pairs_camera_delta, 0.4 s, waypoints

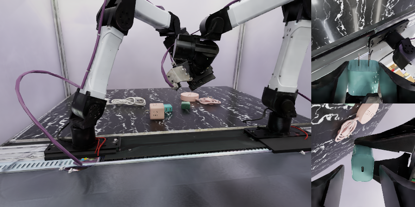R 162 -101 688, -9 36 93, -52 -81 27, 52. L 159 -95 723, 54 83 16, 84 -54 -5, 42. Camera 282, 0 -95 -30

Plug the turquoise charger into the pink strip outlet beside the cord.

R: position x=-6 y=+6 z=+10 rotation rx=-0.6 ry=-1.8 rz=+1.3 grip=+1 | L: position x=+0 y=+0 z=+0 rotation rx=+0.1 ry=+0.3 rz=+0.2 grip=-42
